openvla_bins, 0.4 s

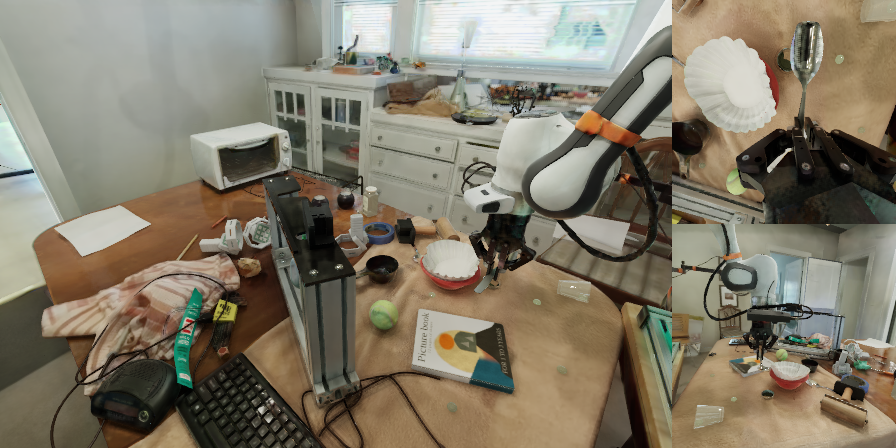R 350 110 725, 3 86 51, 73 33 -60, 13. Camera 573, -1 -86 -51

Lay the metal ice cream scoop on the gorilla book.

103 145 106 128 148 140 0
